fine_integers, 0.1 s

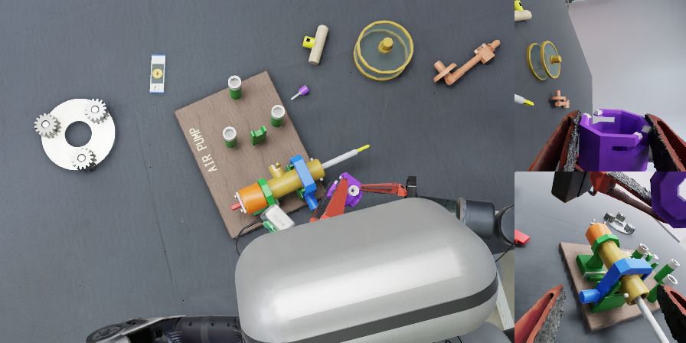R 219 -116 130, 38 90 -21, 86 -26 45, 61. L 251 -72 209, 81 -58 -4, -7 -17 98, 43. Camera 166 75 1037, 17 -5 -98, -26 -96 0
21926,-11570,13026,-14725,-15835,-16345,6071,25076,-7230,20867,15585,6296,8634,4271

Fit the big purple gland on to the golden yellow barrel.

21375,-10317,13679,-15422,-14119,-16950,6168,25080,-7231,20856,15586,6298,8630,0
